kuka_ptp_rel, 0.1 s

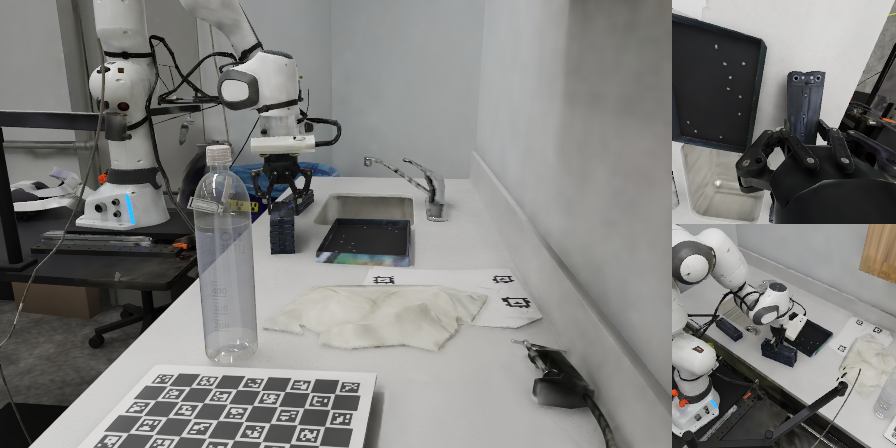R joints 8 0 -22 -156 3 157 -117, 387 -99 76, 0 0 -100, -98 -19 0, 54. Camera 635 -1264 387, -10 95 -28, 99 11 -1

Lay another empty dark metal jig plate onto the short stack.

GRIP(69.9)
